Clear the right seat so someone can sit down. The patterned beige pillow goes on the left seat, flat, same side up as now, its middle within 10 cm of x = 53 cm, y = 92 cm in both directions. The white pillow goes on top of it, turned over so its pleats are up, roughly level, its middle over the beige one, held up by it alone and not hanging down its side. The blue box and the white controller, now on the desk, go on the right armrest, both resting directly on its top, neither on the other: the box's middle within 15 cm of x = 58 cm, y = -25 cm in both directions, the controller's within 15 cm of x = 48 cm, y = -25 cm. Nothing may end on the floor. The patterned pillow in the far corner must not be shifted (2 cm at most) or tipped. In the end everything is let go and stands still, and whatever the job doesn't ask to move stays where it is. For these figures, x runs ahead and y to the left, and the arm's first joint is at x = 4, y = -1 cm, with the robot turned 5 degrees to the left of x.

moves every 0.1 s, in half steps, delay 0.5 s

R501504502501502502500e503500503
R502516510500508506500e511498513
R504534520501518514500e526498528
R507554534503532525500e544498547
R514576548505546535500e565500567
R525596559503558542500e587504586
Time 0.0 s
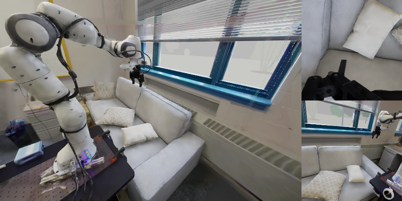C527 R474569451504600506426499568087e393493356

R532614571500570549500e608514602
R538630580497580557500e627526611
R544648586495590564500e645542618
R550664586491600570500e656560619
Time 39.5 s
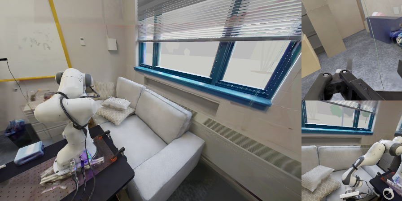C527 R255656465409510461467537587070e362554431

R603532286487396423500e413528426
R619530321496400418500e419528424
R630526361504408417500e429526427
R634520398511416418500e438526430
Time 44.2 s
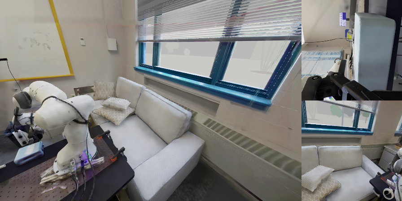C527 R300666370565502424500600502087e325575397

R497494486496506500500
R498496490
R499496496
hold
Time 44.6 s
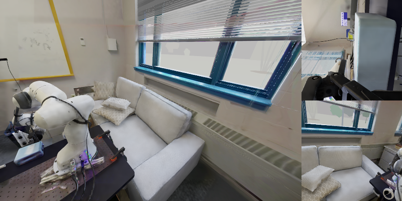C527 R301666369565501424500600502087e325575396

hold
hold
hold
hold
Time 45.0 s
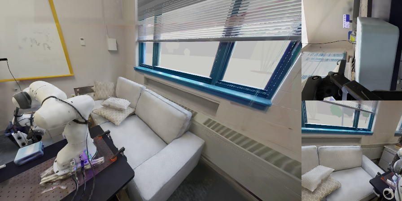C527 R300666367564499423501600499087e324575396

hold
hold
R499504498
R500506500
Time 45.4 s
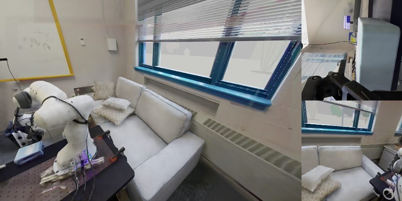C527 R300665367563499422501600499087e325575397

R500504500
hold
hold
hold
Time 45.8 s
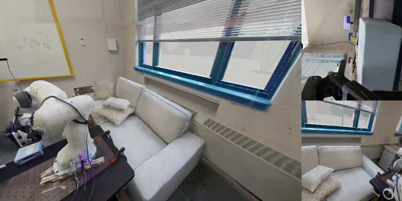C527 R300665367563499422501600499087e325575397

R500502500500500500460
R500502500500500500460
R500502500500500500460
R500502500500500500460
R502502499500500500460
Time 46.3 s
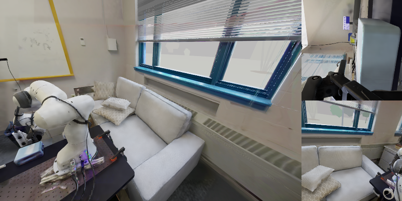C527 R300665367563499422501600499087e325574397

R502502499500498500460
R502500499500498500460
R502506499501500502460
R502506499500500500460
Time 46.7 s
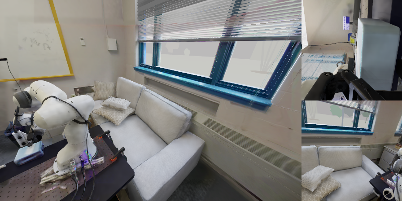C527 R300665367563499422500600499062e325574397

R502506499500500500460
R502506499
R502506499
R502506499
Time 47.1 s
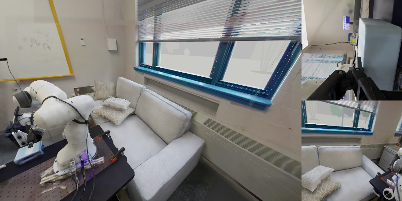C527 R300665367563499422500600499042e325574397

R502506499
R503484501
R503462501
R513436499503500503490
R520408496504498505490
R537380490507498506490
R554354485507496508490
R551372489505496507490
R544398491502496506490
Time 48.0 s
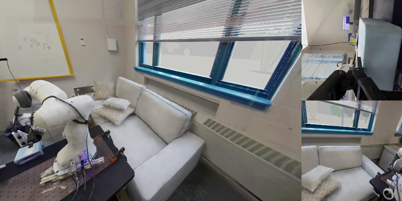C527 R300665367563500422500600500042e325572397

R533428498
R526452501
R520462503494496500490
R515464505494496500490
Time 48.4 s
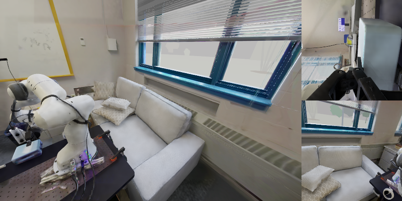C527 R302656365562505421498600505042e326560396

R508464505496496500490
R504466505
R501472504
R501482504
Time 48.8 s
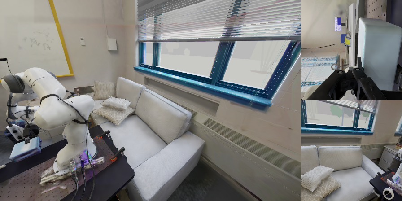C527 R305650364562508422496600508042e328549394

R501494502
hold
R500506500
R500506500
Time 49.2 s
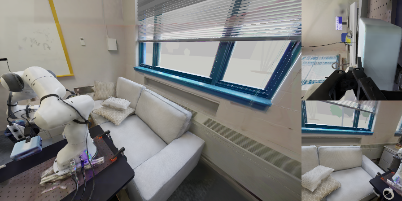C527 R307647364562508422495600506042e329546394

R498506501
R498506501
R498506501
R496506501
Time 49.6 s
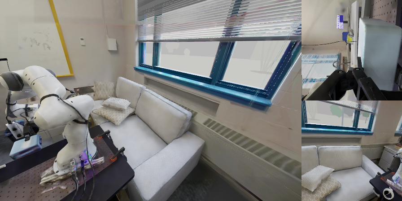C527 R307645365563507423496600506042e329545393

R496504501
R494502502
R494502502
R494500502
R494500502
R515470528
R536440553501500502490
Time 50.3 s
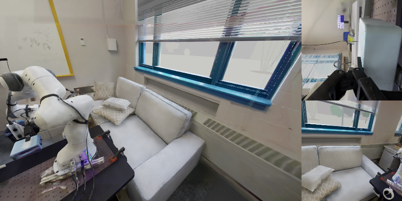C527 R308645364563506423497600505042e329546394

R551430570
R559424576
R563428568
R571440562
R576450556501502504490
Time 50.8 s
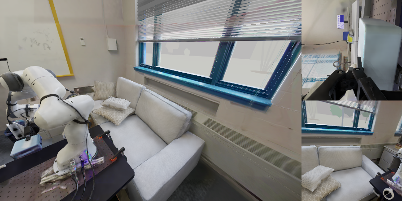C527 R307645365563507423496600506042e329546394

R577456554
R579462553
R579464555
R579468555
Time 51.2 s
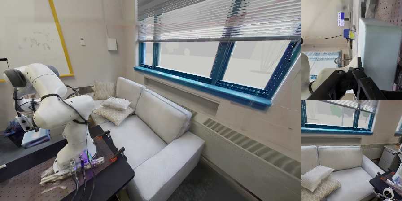C527 R314636379564507423496600506042e333540397

R581472554
R581476554501502504490
R581478554
R583480553
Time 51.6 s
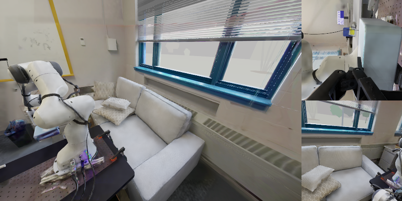C527 R323632389564508423495600506042e338535400

R583482553
R582484552501498504490
R582486552
R582488552
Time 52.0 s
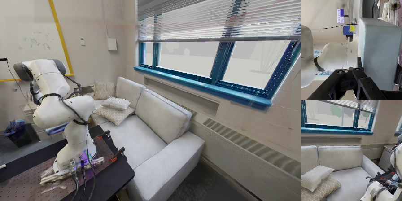C527 R333630400563508423495600507042e342533403

R580488550
R582490552
R582492552502498506490
R582496552504498505490
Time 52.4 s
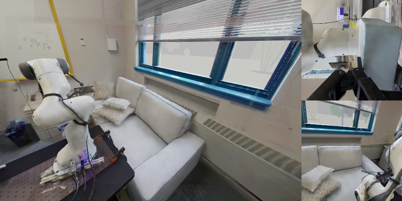C527 R344629410563509423495600507042e345531406

R582498552505496507490
R583502553505496507490
R583506553505496509490
R585508553505496509490
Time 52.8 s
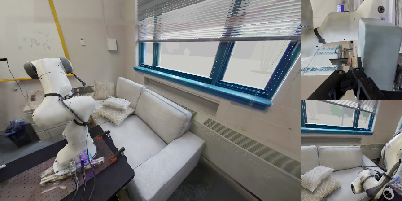C527 R355628419564508423495600507042e348531409

R587510552505496509490
R586510550503494507490
R588512549503494507490
R590514549503492507490
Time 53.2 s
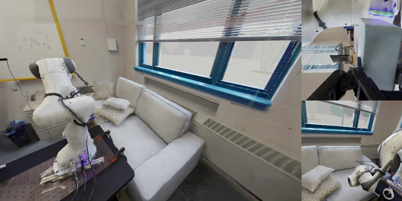C527 R367627428564508424496600507042e352531412

R589518547503492507490
R593520545503492507490
R596522542503492507490
R597524539502492506490
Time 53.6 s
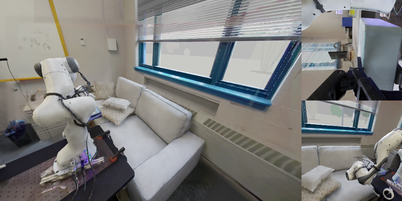C527 R379626436565510424495600508042e355531415

R599524534502492506490
R600524532502490506490
R601524527503490507490
R602526525503488507490
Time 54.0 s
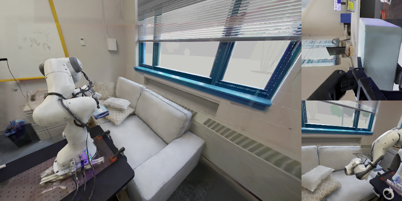C527 R391627444566511425493599509042e359531418

R604526519503488507490
R603526516503488507490
R605528511503488507490
R605530506503488507490
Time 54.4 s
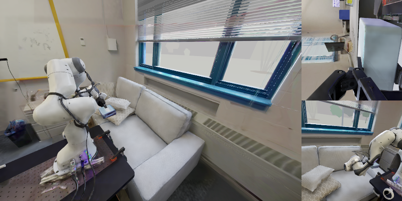C527 R402628449567512426493599510042e362532421

R605530504503488507490
R603532501501488508490
R604534496501488508490
R601534495501488508490
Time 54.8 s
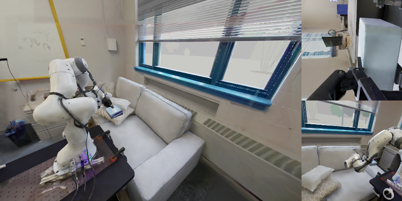C527 R418631453569514429492599511042e366532423

R601538489504488509490
R600538487504488509490
R599540483502488510490
R597540479502488510490
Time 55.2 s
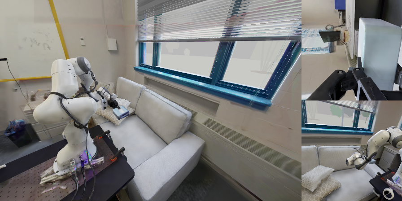C527 R433634455571515431491599512042e370532425

R596544477502488510490
R593544474502488510490
R590548471502488510490
R589548470502488510490
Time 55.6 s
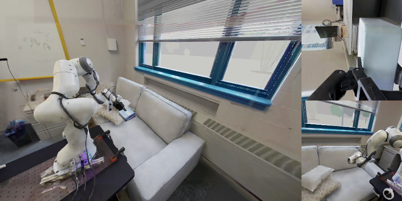C527 R447638454572517433489599513042e374533427

R586550468504488509490
R585552465504490509490
R584554463504490509490
R581554460505490509490
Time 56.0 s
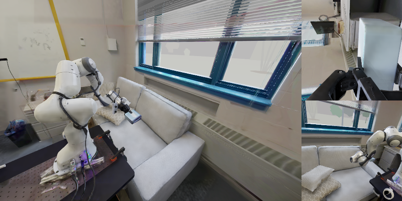C527 R461642451574518435487598513042e379534429

R580556458505490509490
R578558457507490506490
R575560456507492506490
R572562455507492506490
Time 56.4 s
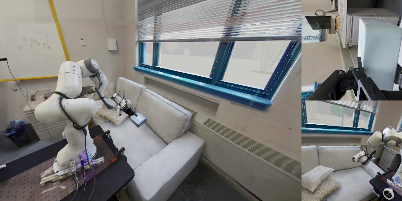C527 R474648447576520438485598513042e383536431

R572564455507492508490
R571564455507492508490
R570564453507492508490
R569566452505492509490
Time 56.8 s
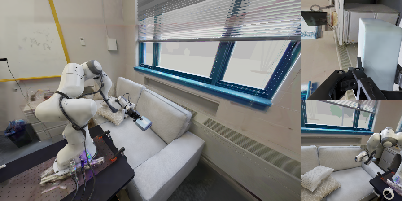C527 R487654442577522440483598513042e388540434

R567566452505494509490
R566570455507494508490
R567572457507494508490
R566574461507494508490
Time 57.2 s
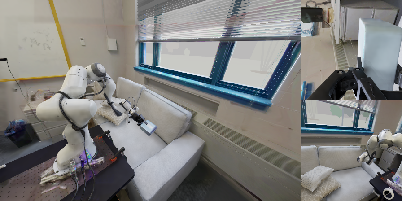C527 R498662437578523442481597513042e393545437

R566576459507494508490
R566578459507494508490
R566578459507494506490
R564582460507494506490
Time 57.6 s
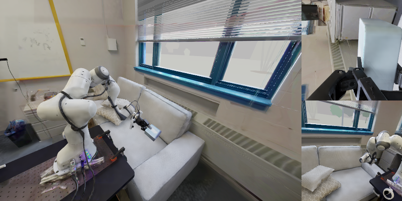C527 R508669430579525444479597514042e398552439

R564586460507494508490
R560586462507494508490
R560590462507494508490
R558592462507494508490
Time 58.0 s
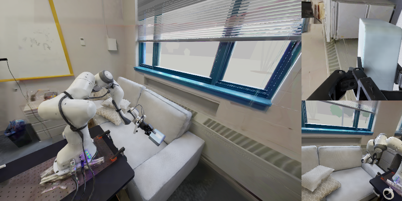C527 R517677425579527445477596514042e404559441

R555594464507494508490
R551598465507494508490
R547602467507496508490
R542598471507496508490e566566472
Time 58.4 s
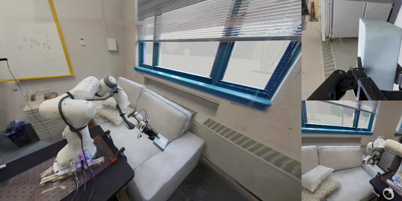C527 R527686419580528447476596514042e411569441

R532580477507496508490e561544474
R520576479507498508490
R510568481507500508490
R502562484507502506490
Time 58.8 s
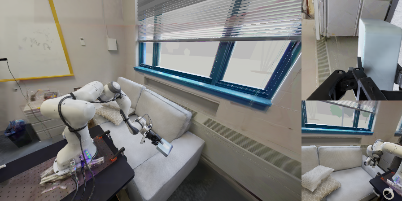C527 R536698414581530449474596514042e418581439

R499558486506502504490e543514479
R496552484506502504490e545508478
R495544483506504504490
R497538482506504504490
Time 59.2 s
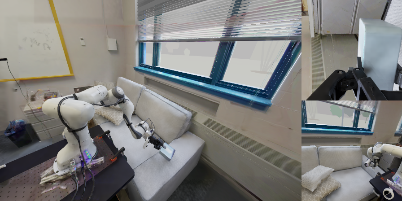C527 R542708411582531451473595514042e425590436

R497534482506504504490
R493534481504502505490e536498482
R490534480504502505490e538496481
R488530481504504505490
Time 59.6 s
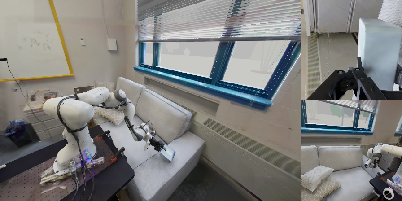C527 R543714411582531452472595515042e429593434

R488522481504506505490
R488516485504506505490
R486514486504504505490
R483514485504504505490
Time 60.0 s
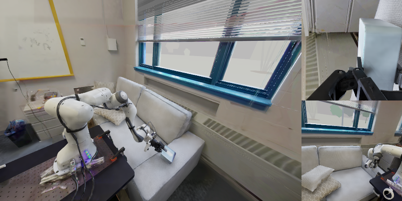C527 R545717411582531453472595515042e433595432

R483514483504504505490
R483512483504504505490
R489506487501504504490
R487504490502504506490
